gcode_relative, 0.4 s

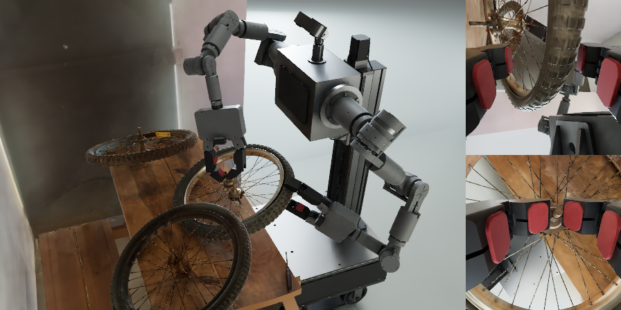R 365 65 146, -6 31 -95, 79 -57 -24, 3. L 188 178 127, 67 -64 37, -9 42 90, 106. Camera 866 1477 1285, -28 -78 -56, -94 34 0

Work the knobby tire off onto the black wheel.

T1 G91 G1 X0.0 Y0.0 Z0.0 A0.0 B0.0 C0.0 S0.0
T2 G91 G1 X0.0 Y-2.0 Z-8.4
